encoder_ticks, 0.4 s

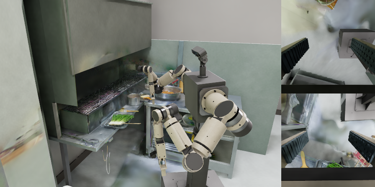R joints -44 55 -118 117 -114 132 -124, 311 -459 165, -12 -2 -99, 4 100 -3, 76. L joints -141 -64 125 -115 -66 133 -63, 396 449 167, -11 0 -99, 0 -100 0, 76. Base. Head 0 34. Camera 585 1318 906, -8 -94 -34, -100 9 0
1544,2675,702,3383,753,3554,640,76,443,1318,3471,735,1295,3562,1332,76,0,0,2048,2048,2434

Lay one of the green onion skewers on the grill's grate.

1544,2675,702,3383,753,3554,640,76,443,1318,3471,735,1294,3562,1332,76,13,13,2074,2048,2434
